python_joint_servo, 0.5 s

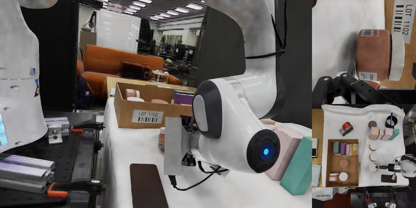R joints -19 41 -2 -124 66 111 -77, 448 35 67, 2 89 -45, 0 45 89, 89. Camera 183 -450 347, 31 90 -31, 95 -27 19
arm.servo_j([-0.339, 0.709, -0.033, -2.166, 1.149, 1.929, -1.352])
arm.gripper.move(0.089)

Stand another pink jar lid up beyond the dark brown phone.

arm.servo_j([-0.236, 0.346, -0.069, -2.346, 1.034, 2.043, -1.123])
